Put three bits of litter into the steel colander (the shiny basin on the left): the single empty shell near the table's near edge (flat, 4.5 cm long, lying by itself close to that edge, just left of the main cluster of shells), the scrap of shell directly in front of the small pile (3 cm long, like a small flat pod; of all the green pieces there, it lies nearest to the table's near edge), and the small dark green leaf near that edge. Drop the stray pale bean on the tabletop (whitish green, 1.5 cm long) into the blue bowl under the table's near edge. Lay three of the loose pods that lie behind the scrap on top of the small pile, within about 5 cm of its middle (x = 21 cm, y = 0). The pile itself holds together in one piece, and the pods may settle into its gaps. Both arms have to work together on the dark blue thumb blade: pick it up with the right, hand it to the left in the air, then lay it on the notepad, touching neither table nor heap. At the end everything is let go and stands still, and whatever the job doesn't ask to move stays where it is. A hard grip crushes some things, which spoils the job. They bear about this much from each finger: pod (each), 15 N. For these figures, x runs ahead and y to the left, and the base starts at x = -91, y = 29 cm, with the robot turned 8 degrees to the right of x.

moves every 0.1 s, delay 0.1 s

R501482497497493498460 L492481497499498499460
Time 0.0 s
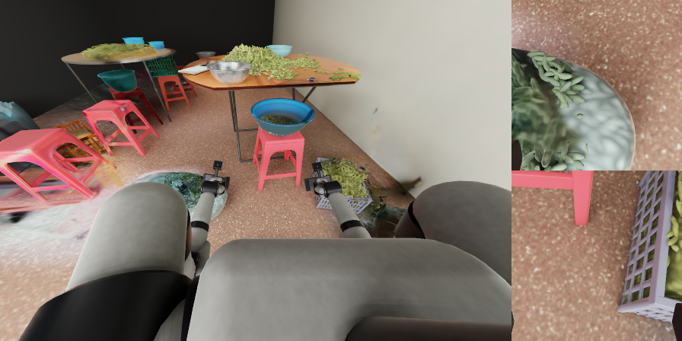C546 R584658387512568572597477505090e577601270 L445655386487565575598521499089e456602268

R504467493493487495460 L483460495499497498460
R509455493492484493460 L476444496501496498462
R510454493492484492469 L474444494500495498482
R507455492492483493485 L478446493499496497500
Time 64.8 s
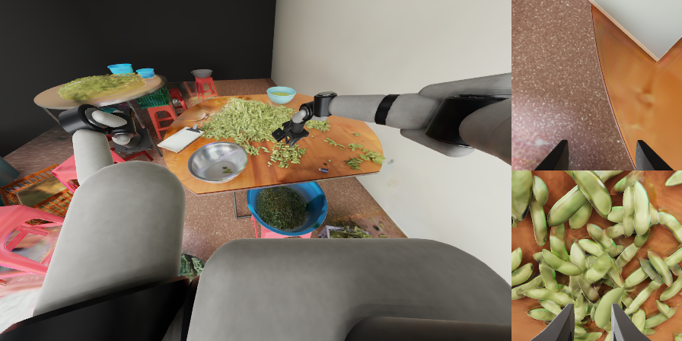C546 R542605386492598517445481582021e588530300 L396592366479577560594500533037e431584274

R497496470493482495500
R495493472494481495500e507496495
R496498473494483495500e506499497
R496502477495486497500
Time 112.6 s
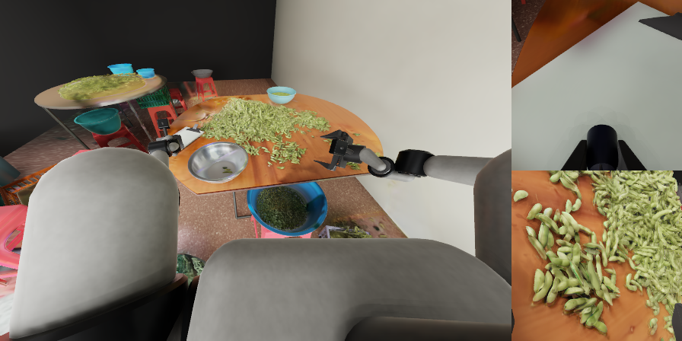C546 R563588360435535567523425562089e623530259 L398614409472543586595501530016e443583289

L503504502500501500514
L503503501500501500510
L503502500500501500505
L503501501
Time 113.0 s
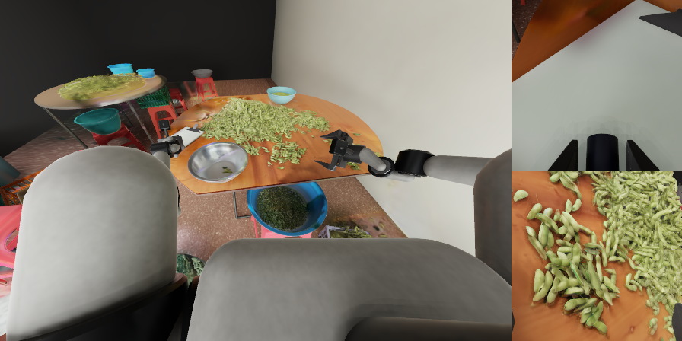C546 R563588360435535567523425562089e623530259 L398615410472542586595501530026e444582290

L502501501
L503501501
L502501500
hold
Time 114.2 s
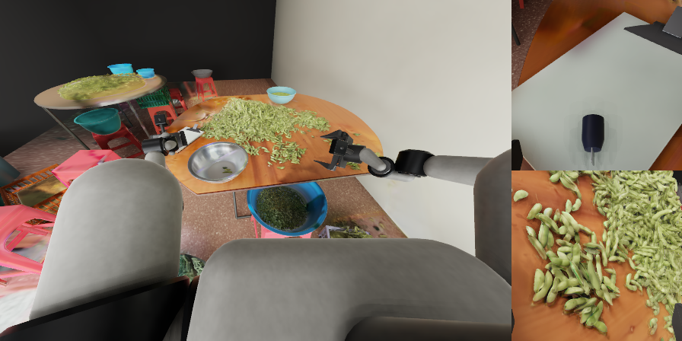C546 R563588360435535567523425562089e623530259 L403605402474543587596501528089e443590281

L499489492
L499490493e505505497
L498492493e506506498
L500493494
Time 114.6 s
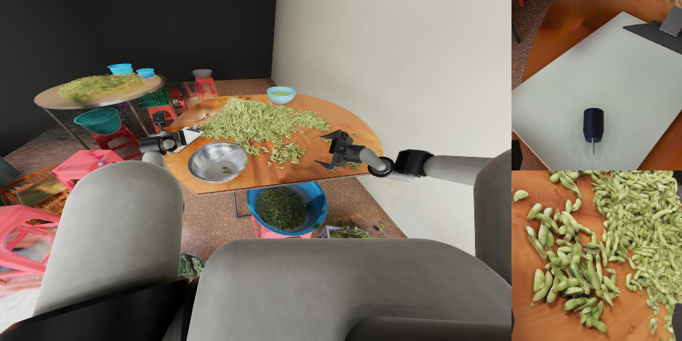C546 R563588360435535567523425562089e623530259 L403603399474543586596501528089e443592279

L502494494
L499493494
L498495496
L498497498
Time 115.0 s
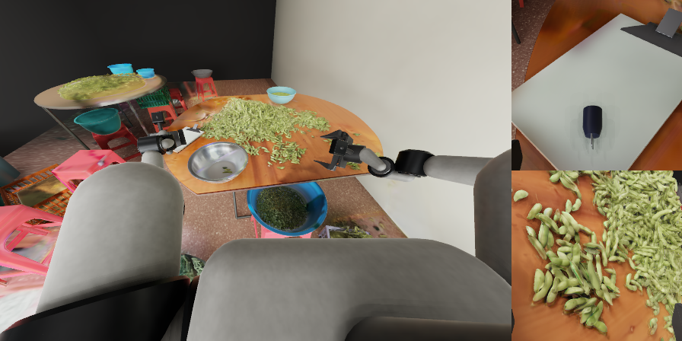C546 R563588360435535567523425562089e623530259 L404601398474543586596501528089e444593279

L497497498
L498497498
L498497498
L498497498
L498498499
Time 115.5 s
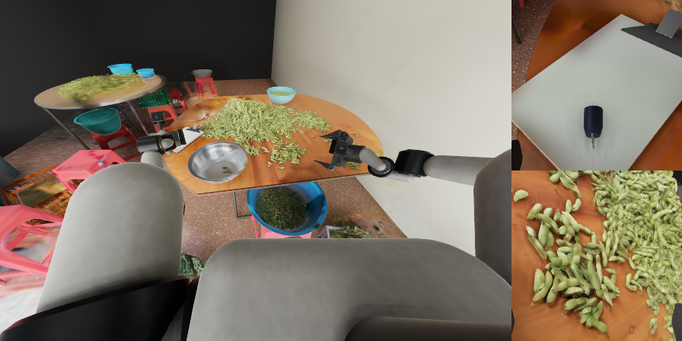C546 R563588360435535567523425562089e623530259 L404601398474543586596501528089e444593279

hold
hold
hold
hold
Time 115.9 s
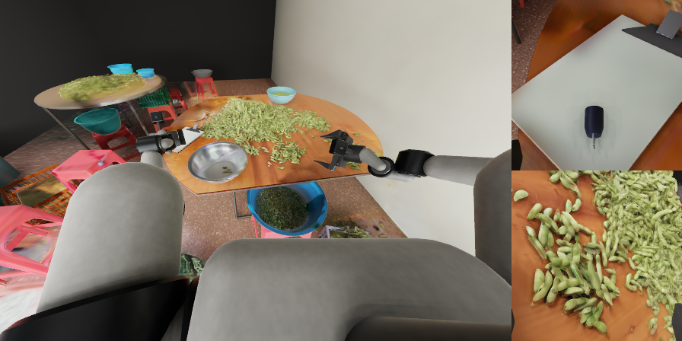C546 R563588360435535567523425562089e623530259 L404600398474543587596501528089e444593279

hold
hold
hold
hold
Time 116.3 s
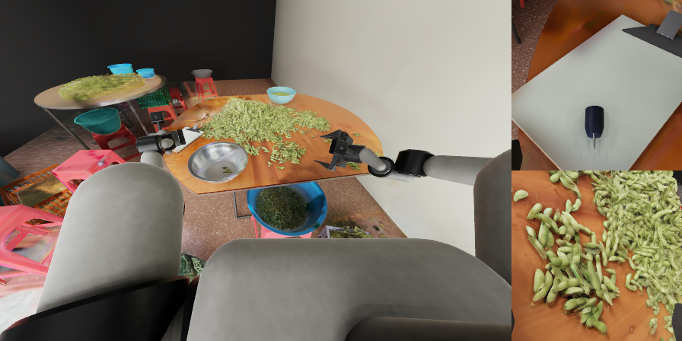C546 R563588360435535567523425562089e623530259 L404600398474543586596501528089e444593279

hold
hold
hold
hold
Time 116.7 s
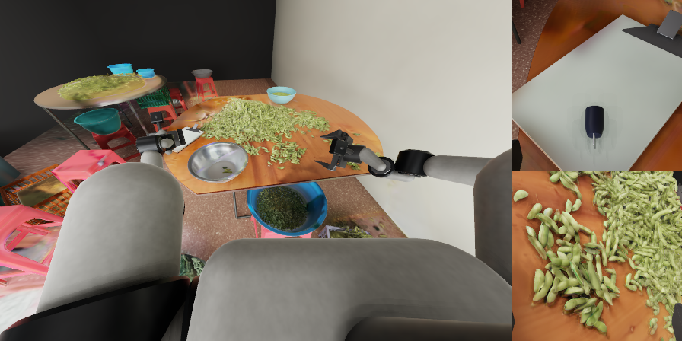C546 R563588360435535567523425562089e623530259 L404600398474543586596501529089e444593279

done
